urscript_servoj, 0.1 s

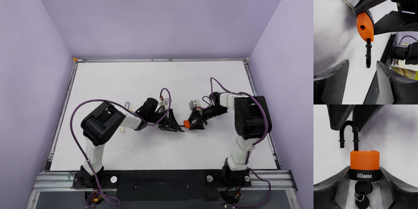R joints 4 109 58 -50 -62 -94, 268 -154 41, -15 87 -47, 99 11 -12, 46. L joints -41 116 52 31 42 -50, 240 -84 52, 2 -91 -41, -28 -40 87, 44. Camera -156 7 953, 51 1 -86, 0 -100 -2
servoj([0.0640, 1.9062, 1.0170, -0.8720, -1.0750, -1.6350]) # right
rq_move(121) # right
servoj([-0.7235, 2.0248, 0.9041, 0.5442, 0.7301, -0.8703]) # left
rq_move(127) # left

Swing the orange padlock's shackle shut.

rq_move(251) # right
servoj([-0.7233, 2.0293, 0.9306, 0.5662, 0.7295, -0.8691]) # left
